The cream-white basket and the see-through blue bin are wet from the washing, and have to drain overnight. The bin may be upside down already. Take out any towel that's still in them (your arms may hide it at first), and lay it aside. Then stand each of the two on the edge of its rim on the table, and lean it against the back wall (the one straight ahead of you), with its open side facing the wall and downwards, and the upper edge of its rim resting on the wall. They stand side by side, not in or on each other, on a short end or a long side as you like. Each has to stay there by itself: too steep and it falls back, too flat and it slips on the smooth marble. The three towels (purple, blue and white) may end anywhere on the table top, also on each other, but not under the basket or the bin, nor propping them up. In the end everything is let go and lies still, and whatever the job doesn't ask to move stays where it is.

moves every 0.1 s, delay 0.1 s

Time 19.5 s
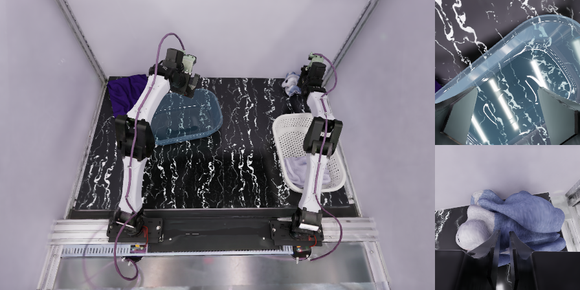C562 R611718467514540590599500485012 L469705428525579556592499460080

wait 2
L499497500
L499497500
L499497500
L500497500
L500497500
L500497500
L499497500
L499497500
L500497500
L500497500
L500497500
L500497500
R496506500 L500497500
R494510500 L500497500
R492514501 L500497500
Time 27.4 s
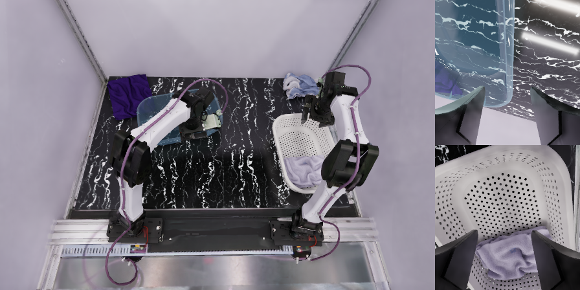C562 R601703387508593535598499481069 L470708376494598519523520405060

R498493454494503503500 L501502501
R497498445492504504500 L501502501
R498495455493503504500 L501502501
R498494455493504504500 L501502501
R497495454493503504500
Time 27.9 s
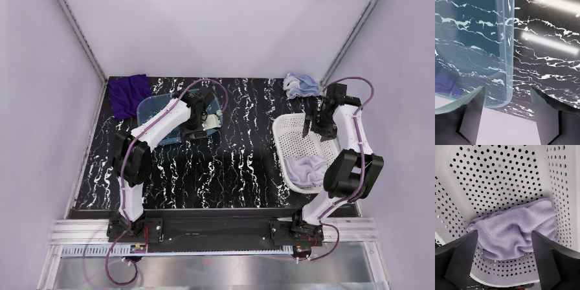C562 R601705372507596526598499478069 L470708376493598519523520405060

R496499447491503504500
R496496454493503504500
R497494460494503503500
R497495465495502503500
R496496465494502503500
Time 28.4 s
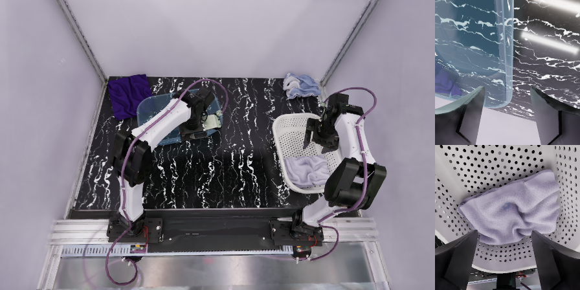C562 R600707361506598518597499476069 L470708376493598519523520405060

R497495467494502503500
R497494471495502503500
R498494474496502503500
R498493475496501503500
R497493477497501502500
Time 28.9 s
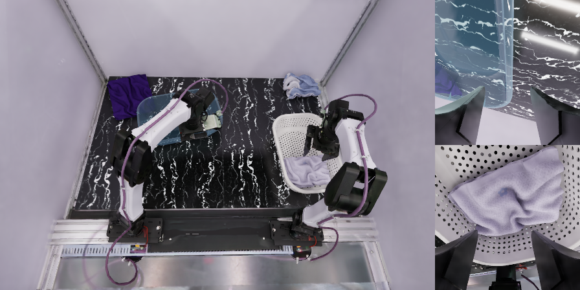C562 R600709353504599513596499474069 L470708376493598519523520405060

R497493477497501502500
R496493477497501502500
R497492480497501502500
R498492483498501502500
R499491485
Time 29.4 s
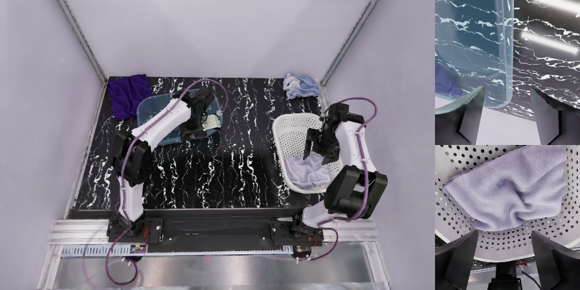C562 R599709350504599511596499473069 L470708376493598519523520405060

R499491486
R498491487
R498491487
R498492488
R498495491
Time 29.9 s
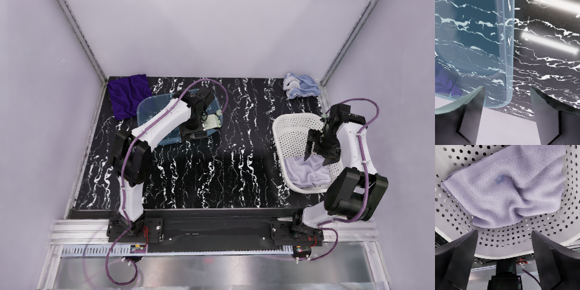C562 R599708348504599511596499472069 L470708376493598519523520405060

R498498495
R499501499
hold
R500501502
R501501502
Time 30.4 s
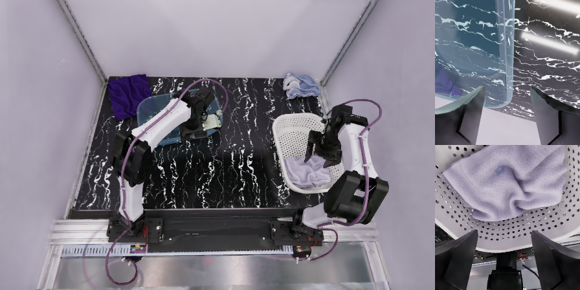C562 R599707346502600510596500472069 L470708376494598519523520405060

R501501502
R501501502
R501501502
R501501502
R500501502
R501501502
R501501502
R500501502
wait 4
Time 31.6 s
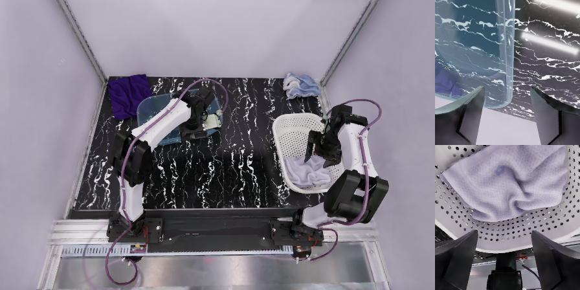C562 R599707347502600509596500473069 L470708376494598519523520405060

hold
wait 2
R501512500 L498514503500501500500
R501525501 L495528507
R502537500 L493542509500502500500
R502541500 L489551508498503501500
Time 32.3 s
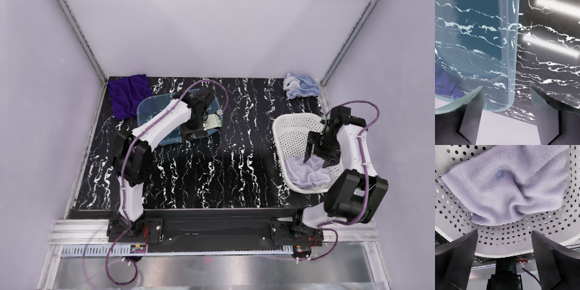C562 R599711347502600510596500473069 L470711378495598521523521405060

R503530503 L490541508498502501500
R503526506 L493527506
R504524506503501499500 L496514503
R503526504 L496509499
R503520501 L495509496498502501500
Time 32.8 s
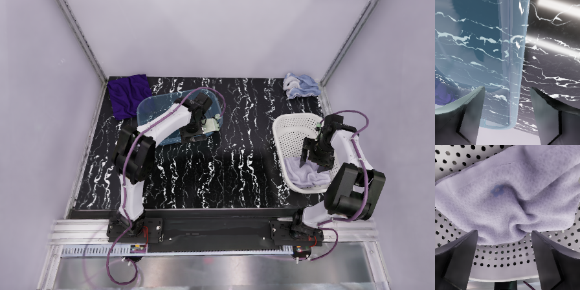C562 R599722347502600509596500473069 L469720381495598522523522405060

R503516502 L494510495497502501500
R503513502 L494508495497502501500
R503514501 L496504497
R502515499 L499501499
R502515499
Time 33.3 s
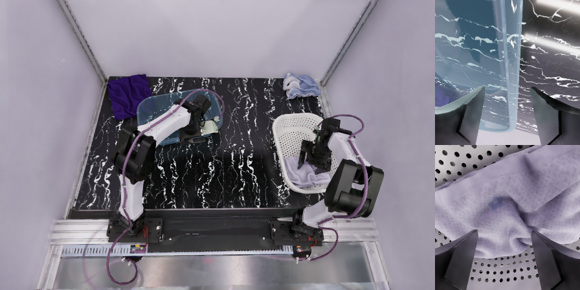C562 R599727347502599510596500472069 L467722380494598520521521404060

R502517499
R502519499
R502520499
R502519499
R502518499
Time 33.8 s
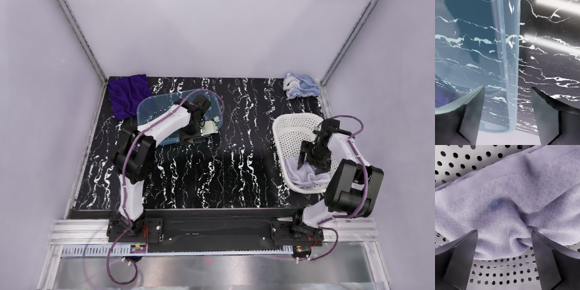C562 R599728347503599510596500472069 L468723380494598519521520404060

R502518499
R502518499
R502518499
R502518499
R502518499
R502518499
R503515501501501500460 L500499500500500500460
R503513503502501500460 L500499500500500500460
R503514503501501499460 L500499500500500500460
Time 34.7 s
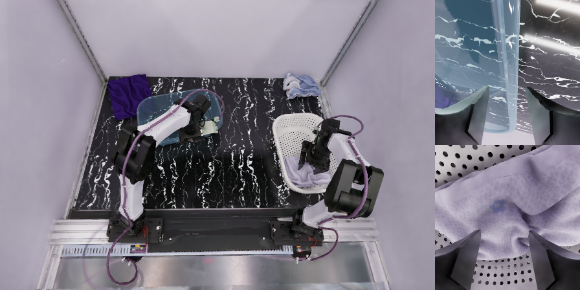C562 R599728348502599513596502473039 L468723380494598519521520404022

R504515500499501499462 L500499499500500500486
R505514499499501499462 L500499500500500500491
R504513499499501499462
R504513499
R504514499
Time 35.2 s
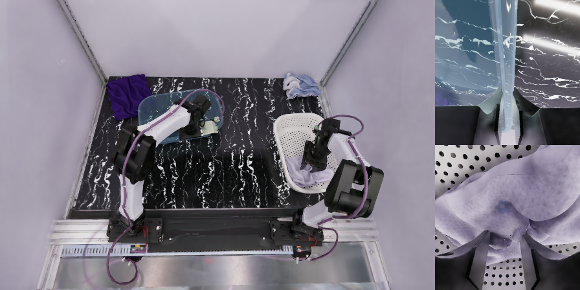C562 R599728348502599513596502473039 L468723379495598519521519404012

R504514499
R504513499
R504513499
R504513499
R504513499
R504513499
R504514499
R504513499
R504513499
R504513499
R504498501502501498490 L497499499500503500500
R504484502504501498490 L495499497501505500500
R504469504506501497490 L493499496500508500500
R504467504506501497490 L493499496501508500500
R505456506508501497490 L493499499501509500500
R504451504508500497490 L493499500501509499500
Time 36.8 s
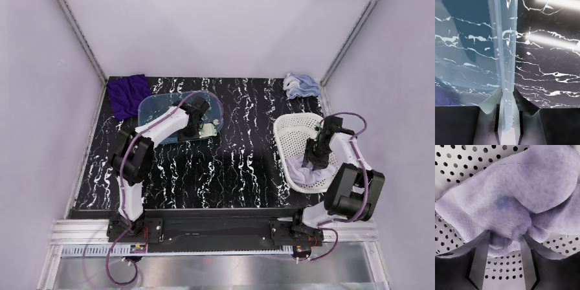C562 R599723350503599517596502473039 L466723378495598518515519403012

R503447502507500497490 L493499500501510499500
R502456499505500497490 L495499501502509498500
R501456498505500497490 L495499502502510498500
R500455496505500498490 L495499503502510498500
R501448498506500497490 L494498503502511498500
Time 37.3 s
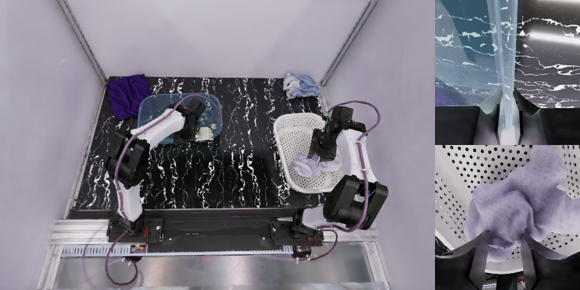C562 R600707353505597525596502473039 L463723376496598518505518402012

R501454498506500497490 L496499504502509498500
R501454499506500497490 L496499504502509498500
R500455499506500497490 L496499505502510497500
R501450503507500497490 L495499505503511497500
R501459503506500497490 L496499504502509497500
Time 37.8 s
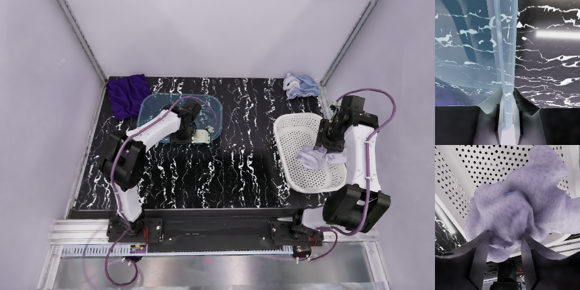C562 R601692355508594533596501473039 L460722376497598518496518402011

R502466511506500498490 L497499505502510497500
R503473519506499498490 L497499507502510497500
R504471529507499497490 L495499507502511497500
R503476525507499497490 L497500507502509496500
R502483530507499497490 L497500508502509496500
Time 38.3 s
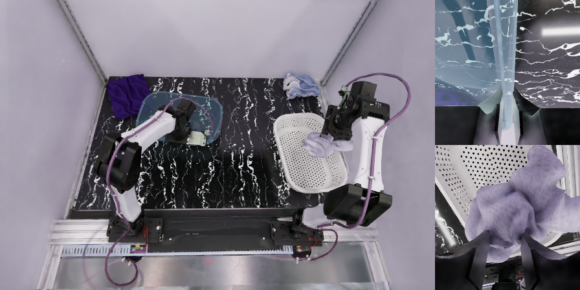C562 R602680363510590542596501474039 L457722376499598517486517402011

R503491534507499497490 L498500509503509496500
R506493545509499497490 L497500509502510496500
R506493540509500497490 L499500508502508496500
R507491543511500497490 L499500508502508496500
R507489547513500496490 L499500509502508496500
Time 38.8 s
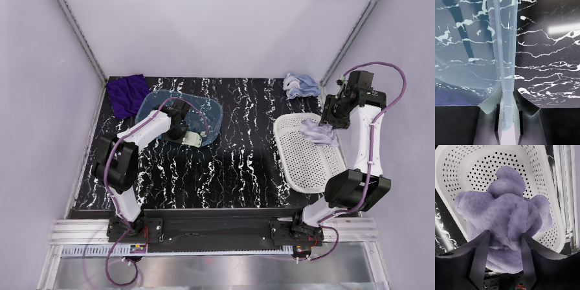C562 R604681374510589545597501476039 L454722378500598517478517404011

R508489555514500496490 L498500509502509496500
R506491547512500496490 L499500508502507496500
R506491547512500497490 L499500508502507496500
R507489548513500496490 L499500509502507496500
R508487554515500496490 L498500509502508496500
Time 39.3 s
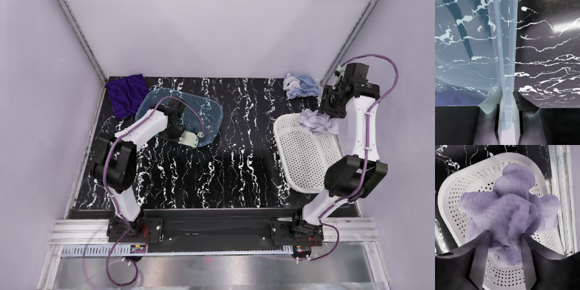C562 R606683389511585552597501478039 L452722379502599517470517406011

R506487547513500496490 L499500509502507496500
R506489547513500497490 L499500509502507496500
R506487549513500496490 L499501509502508496500
R507487555515500496490 L498500510502508495500
R506487546513500497490 L499501509501507495500
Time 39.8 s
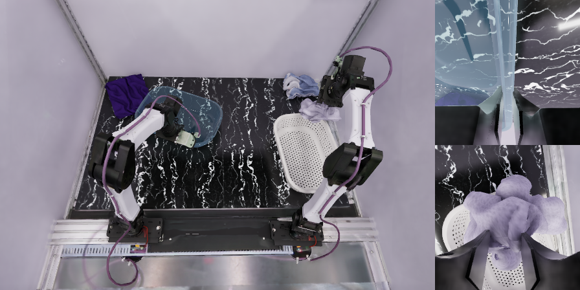C562 R608684405512580559598501479039 L449722381503599517463517408011

R505493545512500497490 L502500507502505495500
R506495545511500497490 L505500506502503496500
R506497552512499497490 L506500505502502496500
R505508549509499497490 L506500504501502496500
R503518542506499498490 L506500504501502496500
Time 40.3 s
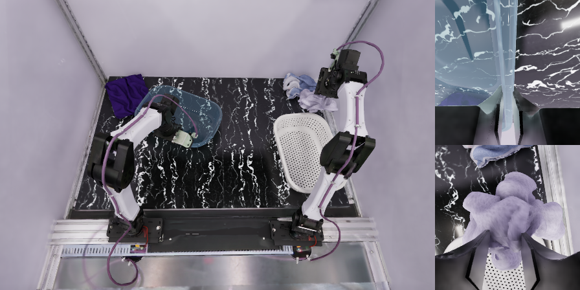C562 R611689420513576563598501480039 L448722382504599517461517410011

R502520534505499498490 L506500504501502496500
R501522528503500499490 L505500504501501496500
R501522524503500499490 L503500503501500497500
R501520521502500499490 L502500503
R501525518500500499490 L501500502
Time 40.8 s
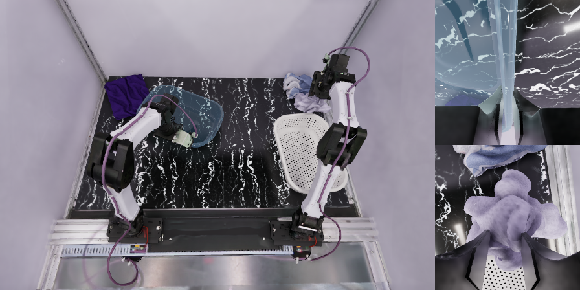C562 R611704427511579560598501480039 L449722383508598517460519410012

R500528517499500499490
R500527516499500499490
R500515515
R500509514502500499490
R501504515504500498490
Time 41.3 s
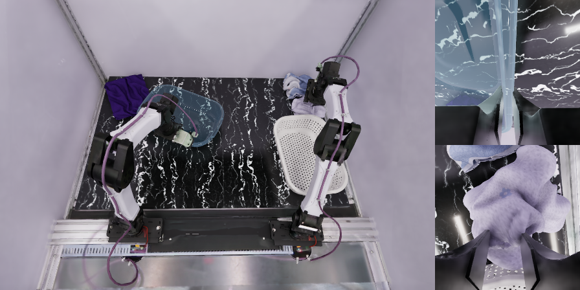C562 R611718428510584553598501480039 L450722383509598517460519410012

R500502515504500498490
R500504514503500499490
R500504513503500499490
R500503512503500499490
R499505510
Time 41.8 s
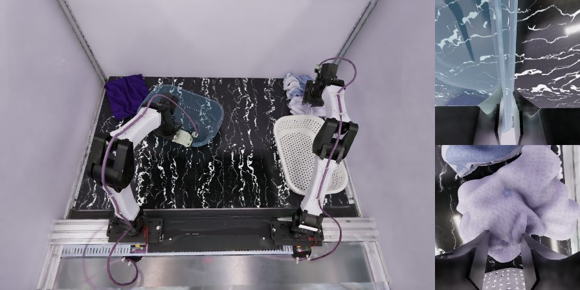C562 R612722430510584553598501480039 L450722383509598517460519410012

R499505510502500499490
R499507510
R499508509
R499508507
R499506506
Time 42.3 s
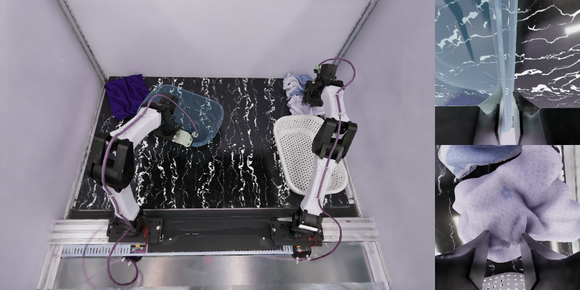C562 R612724431510584553598501480039 L450722383509598517460519410012

R499501506
R499498506
R498498506
R499498506
R499498505
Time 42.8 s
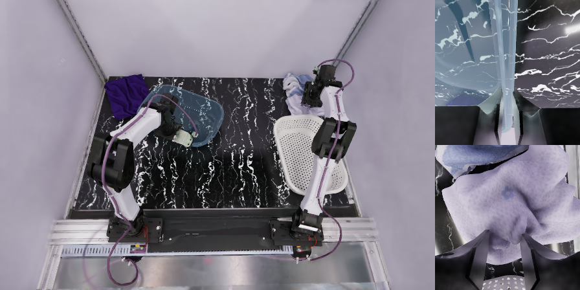C562 R612725431510584553598501480039 L450722383509598517460519410012

R500499503
hold
R501499501
hold
hold
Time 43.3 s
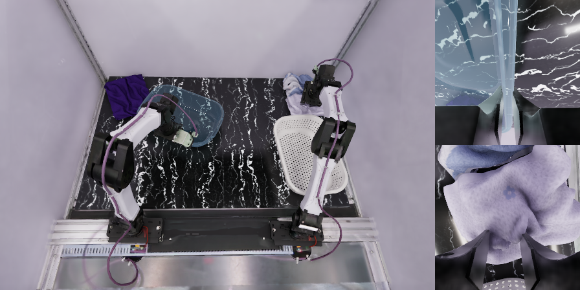C562 R612725432510583554598501480039 L450722383509598517460519410012

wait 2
R496501500499500500528 L500500500500500501537
R492502500499500500528 L500500500500500501537
R489502500499500500527 L500485499500500500529
R488503500 L500470498
R489504499 L500457497
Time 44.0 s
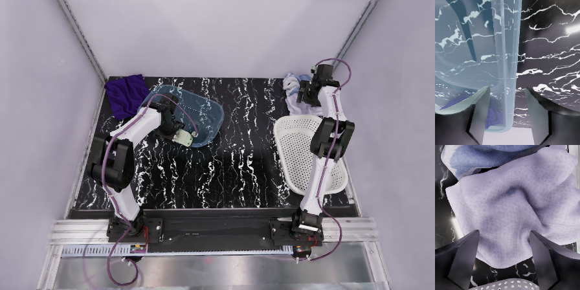C562 R610725433511583554598500481065 L450721384509598518460520411048

R493489496501500501500 L508459491501503498500
R496474492502500501500 L517465485501506496500
R498460488503500500500 L525472480501509494500
R499457489503500500500 L525481483500508494500
R499446483504500500500 L533486485501511492500
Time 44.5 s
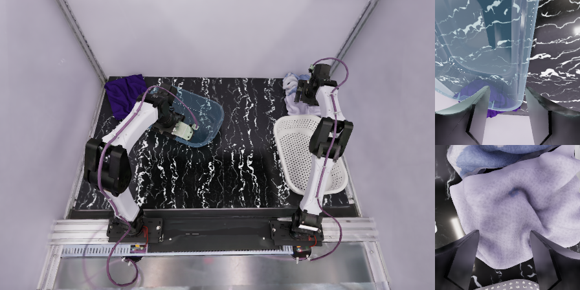C562 R608722433511583555598500482065 L453707384513596524458527413048

R499440479505500500500 L537489486502512490500
R500435475505499500500 L543490486504514489500
R500446477504499500500 L537492488504512490500
R501455469502500500500 L538495488504513490500
R501467459500501501500 L538498488503513490500
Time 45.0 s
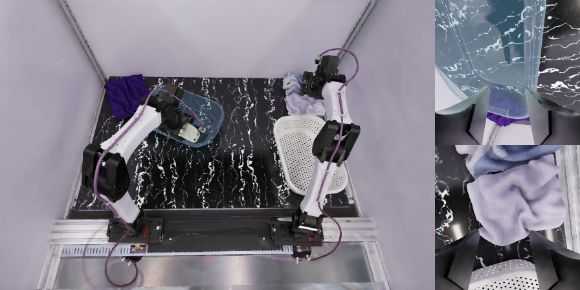C562 R607705430512578562598500482065 L464703382524593527453535419048

R503471449 L543499487504515489500
R505470460 L538499487504513490500
R507463463503502500500 L538497488505513489500
R506464461503502500500 L539496489505514489500
R505468453 L545496489506515488500
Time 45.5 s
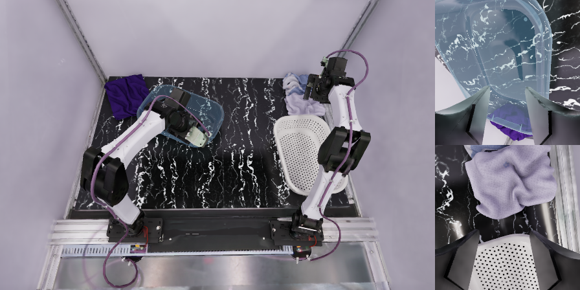C562 R608699416513579559598499480065 L475702381536589528449544426048

R505472462502502500500 L538497489505514490500
R506470460 L539497488505514489500
R505473456501502500500 L539496488506514489500
R504474450 L545496487507515488500
R504477458 L539496487506514489500
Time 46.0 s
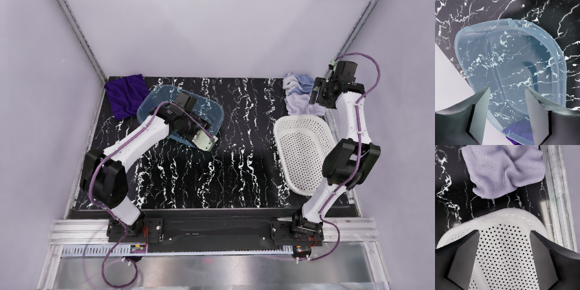C562 R609691405515578561597499477065 L485702380547584529446553434048

R503475457500501501500 L540496488506514489500
R502478454499501501500 L539496489506514488500
R501480447497501501500 L545496487507516487500
R501483454 L539498487506514489500
R501480454498500501500 L540499487506514489500
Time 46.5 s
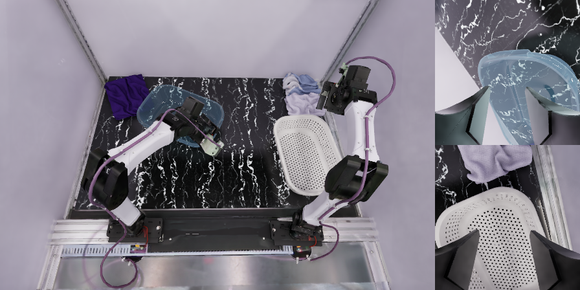C562 R611681391518576562596499473065 L499701377560575528445564446048

R500483453498500502500 L541500488506514489500
R500484446497501502500 L545502487507516488500
R499487454497500502500 L538504487505514490500
R498484454 L539508487505515490500
R497486453497499502500 L540509487505515490500
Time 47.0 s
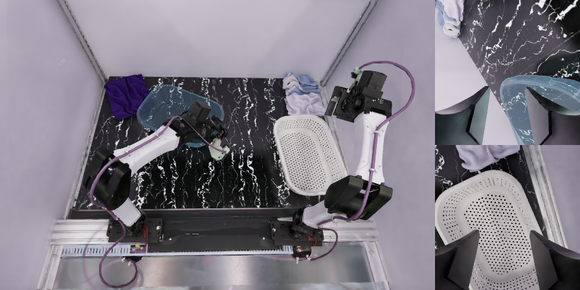C562 R613674380521575563595499470065 L509699376570566526447573456048

R498486447496500502500 L546510486506516489500
R497488455497500502500 L539510485505514491500
R495487454497499502500 L539509485505514490500
R495487453497499502500 L539507486506515490500
R497486449496500503500 L544508485507516488500
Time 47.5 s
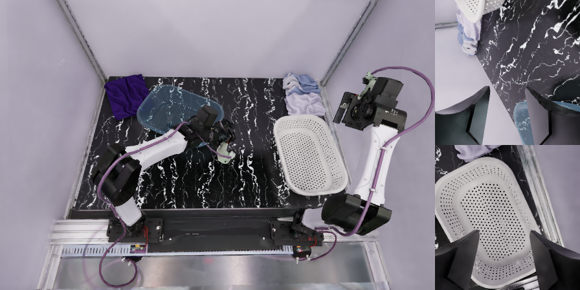C562 R614667367522574563595499467065 L520701375579558522451580466048

R496486456497499502500 L537509484505515491500
R494482456499499502500 L537508483506515490500
R493479456 L538506483507515489500
R494477450499499502500 L543507483508516488500
R493480459 L536508483506514491500
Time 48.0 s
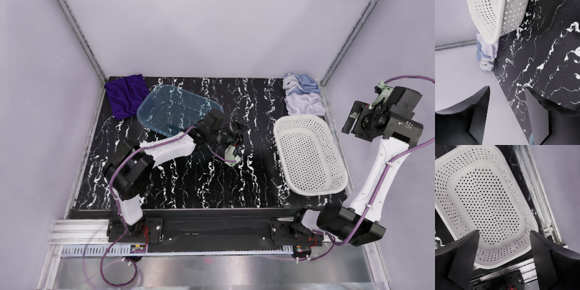C562 R616660352525575561593500463065 L534703374587546515457588479048

R489488471499497501500 L539508482507516489500
R487498483498495502500 L544503483508517487500
R489502489498496503500 L544500484509517486500
R491501491499497503500 L545503484507519486500
R492500492499497502500 L541500486507519485500
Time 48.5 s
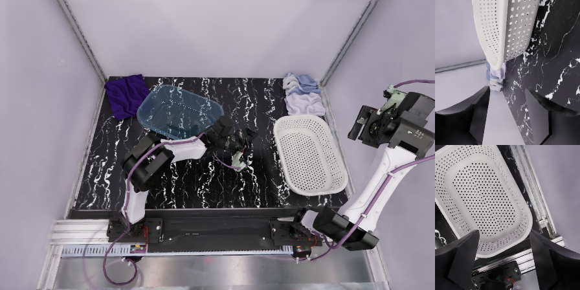C562 R615657347525575561593499464065 L544710371592539505462591486048

R494500493 L538498489506519485500
R495499494 L529497488505515488500
R498498496 L523499487504515490500
R499499499 L518498487503514490500
L518499489503513491500
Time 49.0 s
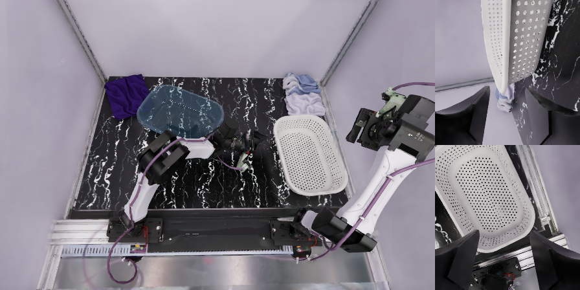C562 R613657344522576561594500466065 L554713371596528492472596494048

R501500502 L515504489502512493500
R501500502 L513504488501511494500
R501500502 L512502489501510494500
R501500502 L511502490501510494500
R501500502 L511504492500509494500
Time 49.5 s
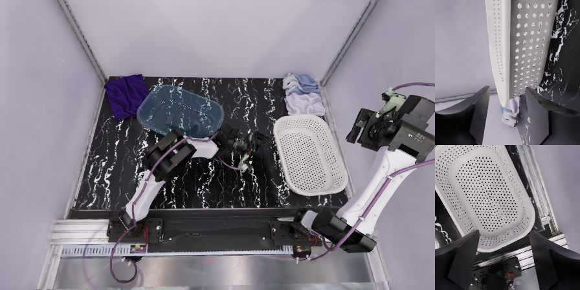C562 R613657344522576561594500466065 L558715370596523484477597496048

R502500502 L508503492500508496500
R502500501 L506502493500506497500
R502500501 L503499493500505498500
L503498494500504497500
L502499494500504498500
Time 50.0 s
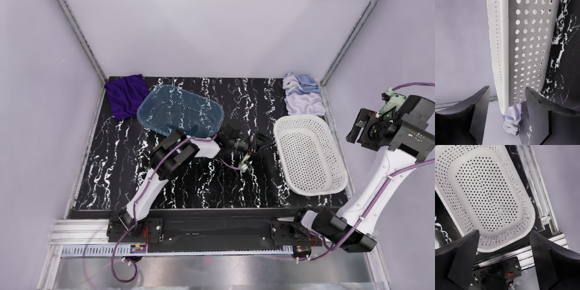C562 R613657344522576561594500466065 L560716369596521481479598497048

L502500495500503498500
L502502495500503499500
L502502497
L501501498
hold
